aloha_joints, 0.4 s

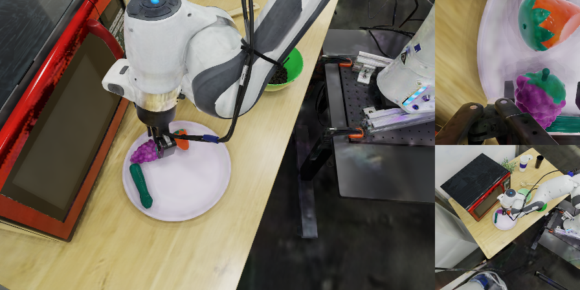R joints 20 31 2 -110 1 153 -13, 625 254 47, 15 9 -98, -52 85 0, 58. Camera 464 547 637, 4 -45 -89, -100 -8 0
[0.341, 0.546, 0.039, -1.917, 0.015, 2.673, -0.226, 0.66]

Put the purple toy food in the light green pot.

[0.340, 0.625, 0.042, -1.859, 0.020, 2.725, -0.223, 0.66]
